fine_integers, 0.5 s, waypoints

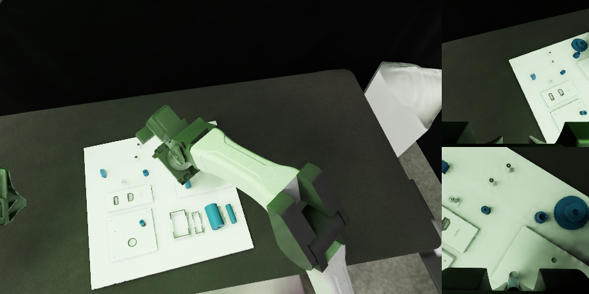R 383 14 70, 33 23 -91, 57 -82 0, 13. L 326 349 207, 64 -25 -73, -34 -94 3, 35. Camera 14 -4 827, 50 -9 -86, -19 -98 0
38301,1444,6958,-28276,-8801,-5972,1343,32636,34929,20738,27454,-4688,10844,3475

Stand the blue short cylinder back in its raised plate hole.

38445,1303,6037,-28378,-8692,-5805,0,32625,34913,20732,27459,-4681,10813,3411
